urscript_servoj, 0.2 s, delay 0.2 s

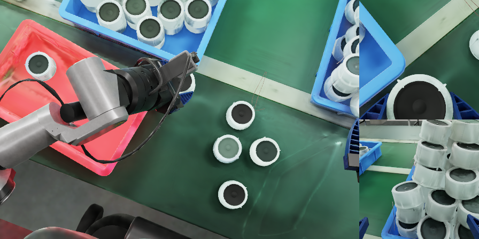R joints 11 -16 -24 -120 112 -48 48, 431 -311 237, 92 28 -29, 28 -96 -5, 102. L joints -18 35 -27 -115 -147 -68 -93, 407 97 106, 47 -37 -80, -62 -78 0, 62. Camera 183 12 1047, 15 6 -99, 36 -93 0
servoj([0.1921, -0.2851, -0.4244, -2.1015, 1.9555, -0.8312, 0.8366]) # right
rq_move(0) # right
servoj([-0.3093, 0.6161, -0.4680, -2.0011, -2.5743, -1.1788, -1.6162]) # left
rq_move(101) # left

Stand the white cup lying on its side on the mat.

servoj([-0.2828, 0.5629, -0.5226, -1.8197, -2.6192, -1.0065, -1.5454]) # left
rq_move(139) # left
